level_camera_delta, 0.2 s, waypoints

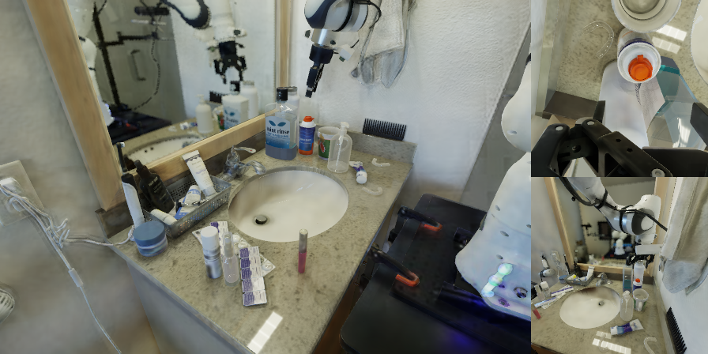R 162 250 1028, -18 98 7, -34 1 -94, 80. Camera 489, -1 50 86, 100 1 0

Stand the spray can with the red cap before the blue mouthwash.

R509501490498501498499
